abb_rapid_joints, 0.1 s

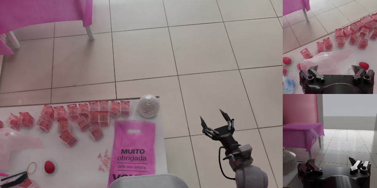R joints -98 64 73 136 38 -35 -25, 417 -328 145, 94 24 -26, 25 -97 1, 88. L joints 24 44 19 -89 -73 22 73, 291 566 276, 47 -29 -83, -48 -87 3, 88. Camera 53 -24 1116, 44 -2 -90, -6 -100 -1
T_ROB_R: MoveAbsJ [-97.7,64.2,72.9,135.8,37.6,-35.1,-25.2], vmax, fine, tool0;
T_ROB_R: g_MoveTo 87.8;
T_ROB_L: MoveAbsJ [24.4,44.3,19.4,-88.9,-73.0,22.4,73.2], vmax, fine, tool0;
T_ROB_L: g_MoveTo 87.8;

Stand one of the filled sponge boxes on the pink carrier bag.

T_ROB_L: MoveAbsJ [24.8,43.8,18.7,-89.2,-72.1,21.1,73.7], vmax, fine, tool0;
T_ROB_L: g_MoveTo 58.2;
